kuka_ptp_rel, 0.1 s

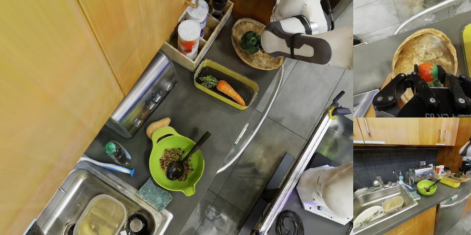R joints -30 7 -8 -133 3 142 -23, 412 -326 111, 2 0 -100, 32 95 0, 42. Camera 407 307 1194, 13 -21 -97, -85 -53 0

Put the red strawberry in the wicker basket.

PTP_REL {A1 -0.25, A2 1.47, A3 0.30, A4 -0.10, A5 0.73, A6 1.57, A7 -0.45}
GRIP(2.1)
